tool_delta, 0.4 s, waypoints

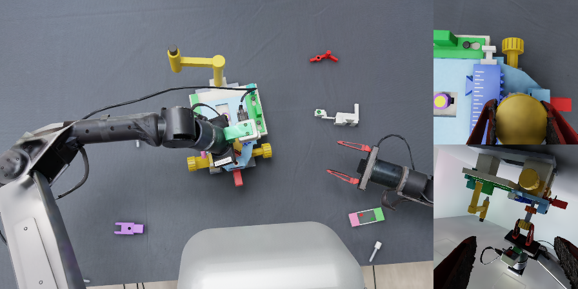R 293 890 207, -90 20 38, -31 30 -90, 63. L 43 862 229, 50 86 9, 19 -1 -98, 38. Camera 1035, 0 97 26, 100 0 0

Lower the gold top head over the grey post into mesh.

R500499499500500500501 L498500503500500500497
